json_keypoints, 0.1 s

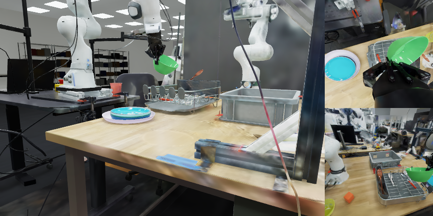R 407 164 264, -9 33 -94, 30 91 29, 4. Camera 1098 -900 237, -52 84 -18, 85 53 0
{"arm": {"points": [417.8, 124.2, 376.5, 403.3, 152.8, 260.2, 410.6, 174.7, 267.2]}}

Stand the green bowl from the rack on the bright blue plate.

{"arm": {"points": [403.7, 35.0, 369.2, 403.3, 65.2, 252.6, 407.8, 83.6, 259.1]}}
